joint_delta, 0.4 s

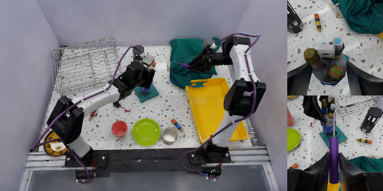R joints -10 110 106 -95 -77 -101, 367 -205 269, 13 97 -22, 99 -13 3, 17. L joints -42 94 66 -1 -9 -4, 371 -2 175, 74 -47 -49, -54 -84 0, 60. Camera -178 23 961, 49 -1 -87, -3 -100 0

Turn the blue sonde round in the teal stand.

R500500498487499499483 L432542567466183351459
